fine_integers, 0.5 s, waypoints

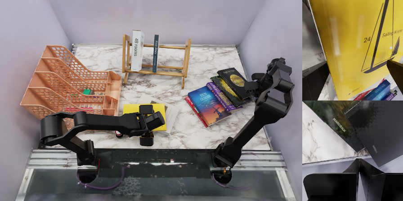R 325 -542 66, 8 -16 -98, 99 -10 9, 0. L 163 19 54, 48 -25 -84, 87 4 48, 84. Camera -169 17 853, 50 0 -87, 1 -100 1
32489,-54246,6569,22060,19862,-738,0,16347,1915,5374,18566,18066,2368,8447

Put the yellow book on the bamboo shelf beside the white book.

32478,-54235,6556,22070,19855,-738,0,16115,1822,5633,18585,18071,2420,5791
